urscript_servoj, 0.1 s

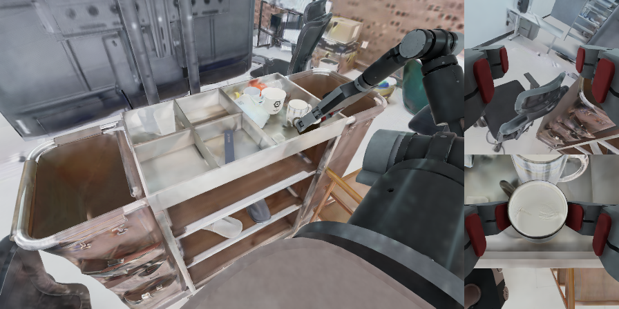R joints 68 -15 -25 -76 69 96 -16, 337 -771 422, 48 -16 -86, -30 -95 1, 67. L joints 0 -45 -51 -122 56 -62 158, 342 496 710, 94 0 -35, 12 -94 33, 106. Torso joints 184. Base. Head -45 45. Camera 57 -56 952, 50 -50 -71, -70 -71 1
servoj([1.1833, -0.2695, -0.4301, -1.3281, 1.2100, 1.6731, -0.2845]) # right
rq_move(95) # right
servoj([-0.0027, -0.7853, -0.8965, -2.1278, 0.9817, -1.0838, 2.7541]) # left
rq_move(0) # left
set_torso([0.184])
set_base([0.000, 0.000, 0.0000])
set_head([-0.7862, 0.7863])

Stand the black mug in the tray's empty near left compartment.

rq_move(217) # right
set_base([0.000, 0.000, -0.0001])
